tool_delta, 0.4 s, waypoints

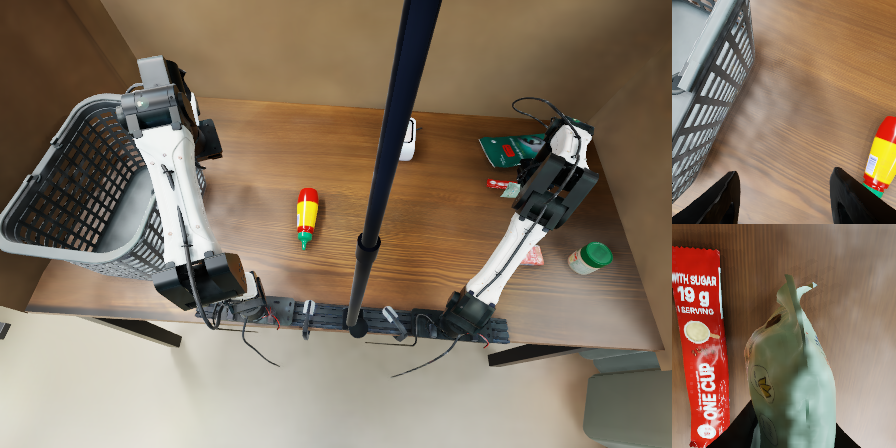R 581 823 554, 7 100 -2, -2 -2 -100, 24. L -271 554 455, -15 89 43, 94 0 33, 46. Camera 881, 2 88 47, 100 -2 0

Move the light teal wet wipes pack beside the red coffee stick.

R508503508499501504476 L500500500500500500501
